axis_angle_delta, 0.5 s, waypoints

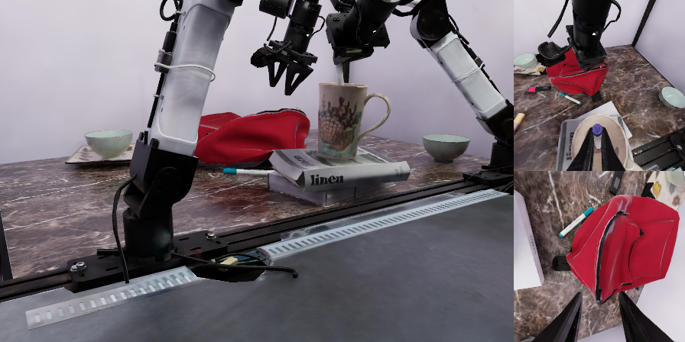R 343 -37 195, 31 16 -94, 92 19 34, 49. L 127 -24 259, 80 -25 -54, -28 -96 3, 11. Camera -552 563 269, 83 -49 -25, -51 -86 -1

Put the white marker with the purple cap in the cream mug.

right gripper: 5.0
left position: 0.3 -0.5 -2.6; rotation: 0.84 0.46 0.28 1.2; gripper: 0.7
